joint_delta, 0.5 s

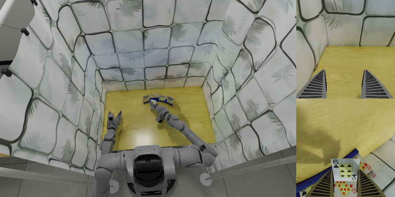R joints -73 -42 -27 -117 -94 16 32, 567 -75 69, 75 38 -54, 0 82 57, 59. L joints 104 16 -6 -140 -24 45 12, 494 273 101, 86 0 -50, 1 -100 1, 89. Camera -147 -12 1447, 49 -1 -87, -6 -100 -3

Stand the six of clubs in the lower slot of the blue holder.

R470486562548637516385489 L500500500500500500500501
